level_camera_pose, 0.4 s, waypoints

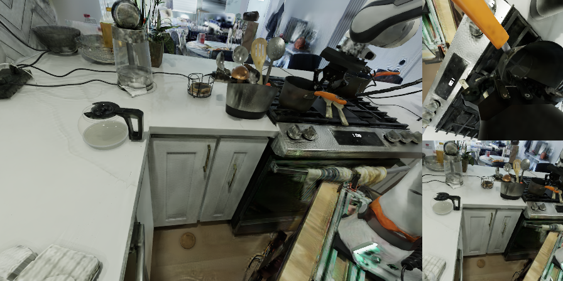R 513 255 724, -6 100 7, -68 -9 73, 27. Camera 379, 10 63 77, 99 -15 0
R628564431494600507432491573027

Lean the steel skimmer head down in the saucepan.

R627545430494599510429489570028
